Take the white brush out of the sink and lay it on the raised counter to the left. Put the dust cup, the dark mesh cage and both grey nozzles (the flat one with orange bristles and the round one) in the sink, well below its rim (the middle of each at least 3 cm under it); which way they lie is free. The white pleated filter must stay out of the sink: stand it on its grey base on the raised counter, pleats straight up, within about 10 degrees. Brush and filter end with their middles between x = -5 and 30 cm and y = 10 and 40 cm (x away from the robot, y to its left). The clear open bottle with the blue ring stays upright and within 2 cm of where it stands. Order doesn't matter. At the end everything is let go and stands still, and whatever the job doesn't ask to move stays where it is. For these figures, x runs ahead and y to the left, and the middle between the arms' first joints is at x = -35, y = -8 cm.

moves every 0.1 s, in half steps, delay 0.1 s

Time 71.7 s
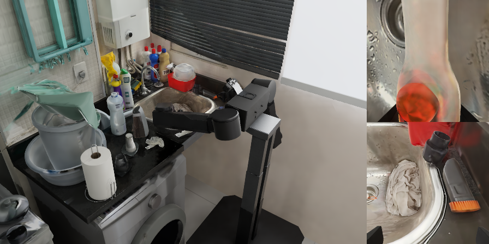C535 R561757698438534570574495567070e641797639 L473807683481587545552547429042e475723596

L508400440491504500490
L514392427492506498490
L518394420494508499490
L513400411493508501490
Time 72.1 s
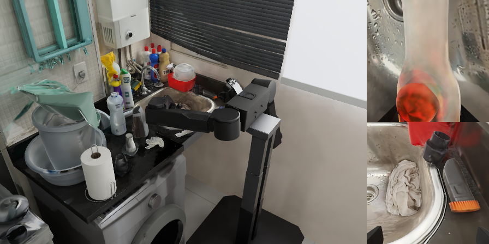C535 R561757698438534570574495567070e641797639 L473785668481590538551542425042e466709581

L508404407493506501490
L503410404496504503490e477454399
L499416398498502504490e480462391
L494430389499498502490
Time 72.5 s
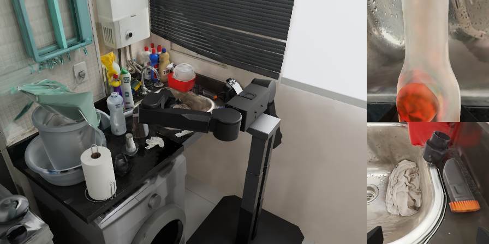C535 R561757698438534570574495567070e641797639 L472769651479591535549541423042e462699565

L487434386501498507490
L483446381505496509490
L479458375505494509490
L479474371505494509490
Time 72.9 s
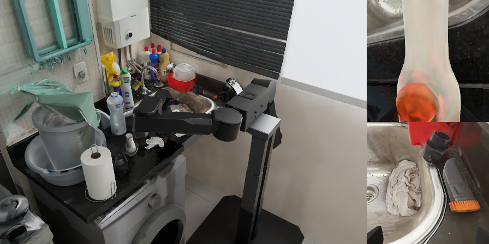C535 R561757698438534570574495567070e641797639 L467756628472589536549545425042e461693539

L476480372505494509490e528516354
L480492367503494504490e538524357
L481504370501494503490
L489528367495496497490
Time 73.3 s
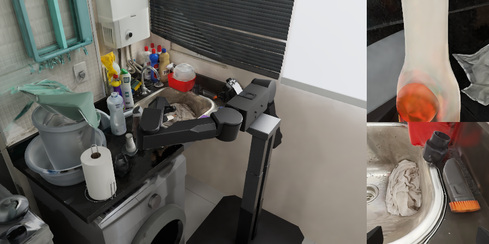C535 R561757698438534570574495567070e641797639 L460751602464586537549551429042e468694511

L495536370494496495490
L499544380492496494490
L503552389489498490490
L509564420490500489490
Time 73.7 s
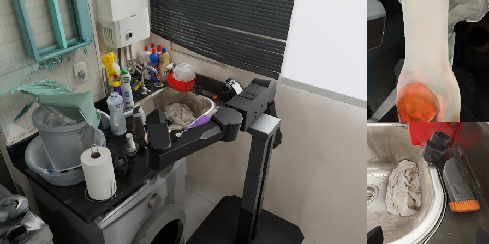C535 R561757698438534570574495567070e641797639 L458756578465587533550548428042e479698490

L508572444493498492490
L514566471494498493490
L517554483495500491490
L510536493496502494490
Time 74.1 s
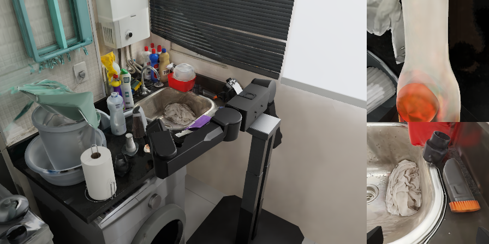C535 R561757698438534570574495567070e641797639 L458766569466589531551545427042e484701483

L510528493496500494490
L507522494495498496523
L507520494495500496523
L509518495496500494521
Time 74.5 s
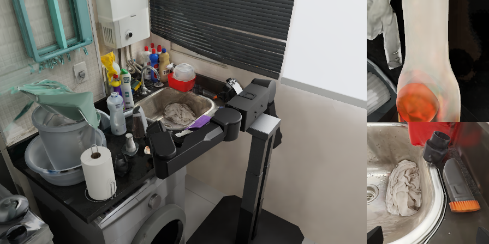C535 R561757698438534570574495567070e641797639 L458767569466589531552545427051e484701483

L509518495495500496505
L509518495495500496500
L509518495496500494500
L506514496
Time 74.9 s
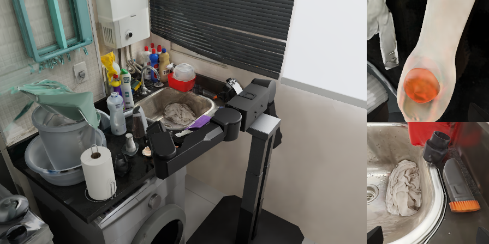C535 R561757698438534570574495567070e641797639 L458769568467589530552544427063e484701483

L501506498
L501504498
hold
hold
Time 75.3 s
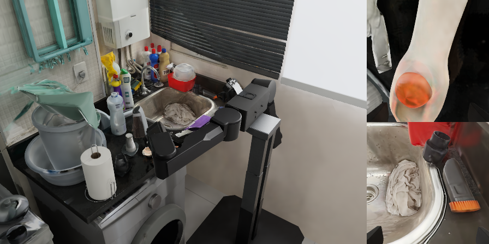C535 R561757698438534570574495567070e641797639 L459769568468590530553543427063e484701483

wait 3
L506474496
L511448492
L501422507499488511500
L499408522501474516500
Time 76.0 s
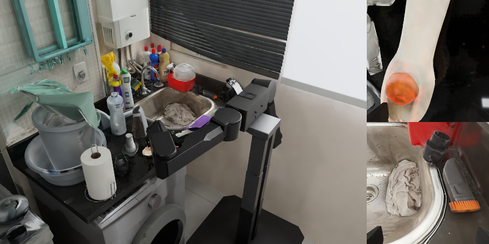C535 R561757698438534570574495567070e641797639 L462766566471592526556538427063e484701484

L506420549496464518500
L508426572493454519500
L513434586492454516500
L514440579494452513500
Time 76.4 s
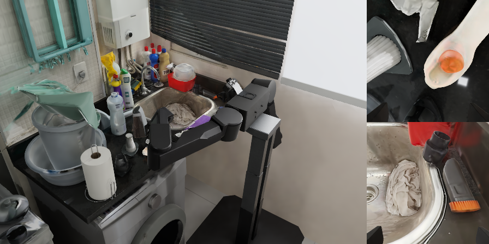C535 R561757698438534570574495567070e641797639 L461752574456589508576542450063e478695493

L507442574497448512500
L497434567494446517500
L493444567498444514507
L486450564501442512507
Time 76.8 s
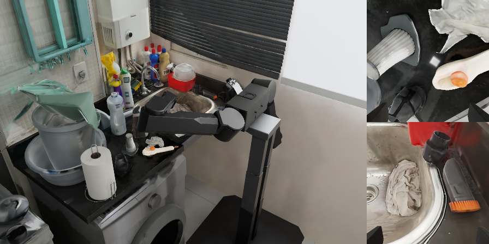C535 R561757698438534570574495567070e641797639 L464743588454588488588544484064e472673520

L474450565509440513508
L472450569513440515505
L471458566517438510507e529456593
L466458568519440511505
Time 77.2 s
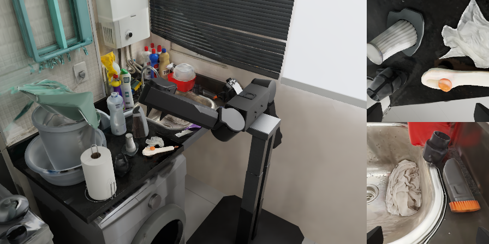C535 R561757698438534570574495567070e641797639 L462737599461588472585546525074e475660543

L460458567525440512508
L464468567529440509506
L467480566532444506510e509498557
L466488564532444506507e508502554
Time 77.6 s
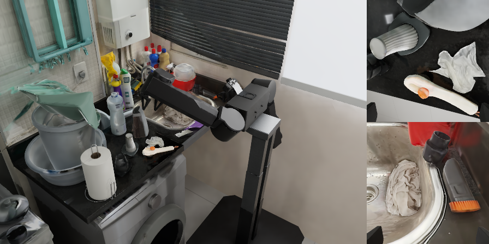C535 R561757698438534570574495567070e641797639 L456732611472592472560539570084e477659557

L454480560533446513510
L459490558536446508507
L469496552533456505508
L473492547529464505505
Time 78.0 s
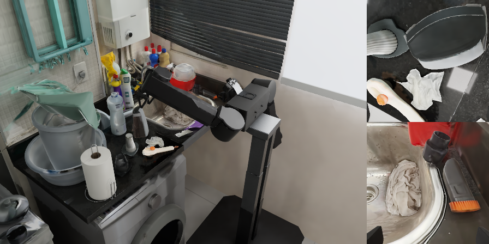C535 R561757698438534570574495567070e641797639 L449731619473594480529527592094e476662563

L483490536522474501505e491518514
L487492527517482501500
L492488518509492504500
L499492513
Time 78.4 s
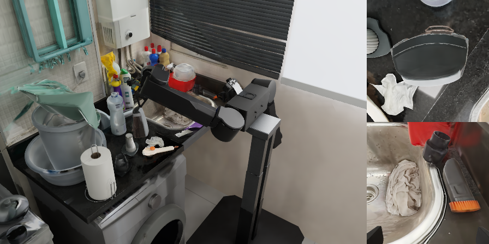C535 R561757698438534570574495567070e641797639 L446731624475596488512515598099e473666565

L497492507
L497492507
L497492507
L499494506
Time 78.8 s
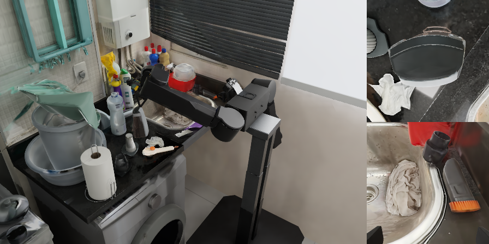C535 R561757698438534570574495567070e641797639 L446731624475596488512515598099e473667565

L498494504
L501496503
L499496502
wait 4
L486526496503500512500
L474552494508500526500
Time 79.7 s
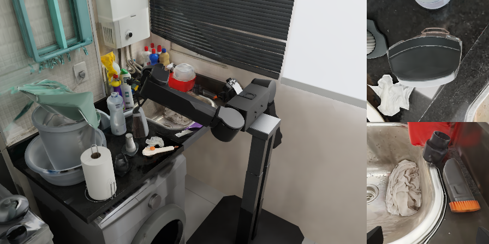C535 R561757698438534570574495567070e641797639 L443729626467594490510514599099e472669565

L481592489504502515500
L474594479499502511500
L485572480
L488550483
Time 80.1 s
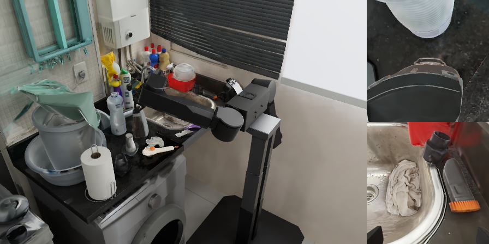C535 R561757698438534570574495567070e641797639 L438742626457590493510512599099e468676565

L494528489
L497518492
L498514490501498498460e489520490
L496512489501498498460e492520489
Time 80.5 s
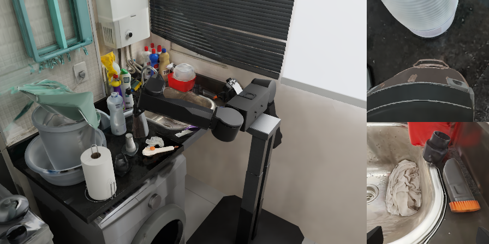C535 R561757698438534570574495567070e641797639 L437747625457590494511512599093e467680565

L502514490500500496460
L503514488497500496460
L503514488497498496460
L502512490497498496460
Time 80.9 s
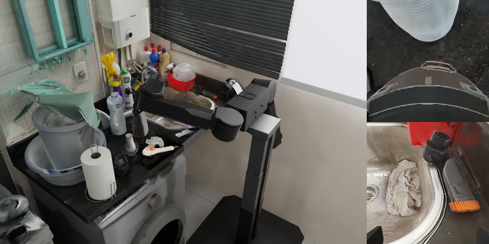C535 R561757698438534570574495567070e641797639 L437746625457590494510511599075e466680564

L507488494500504491490
L509464495500508487490
L515444500500514476490
L514428509504520473490e520446476
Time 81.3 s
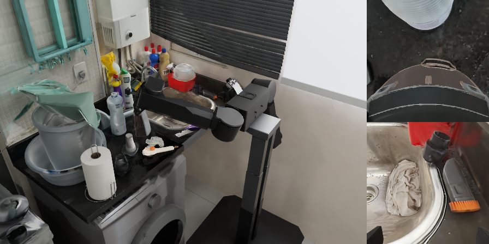C535 R561757698438534570574495567070e641797639 L440746625468595496517510598075e467677562

L501426507506514483490e510468474
L500450509509508485490
L498468504505502494490
L489470504505498504490
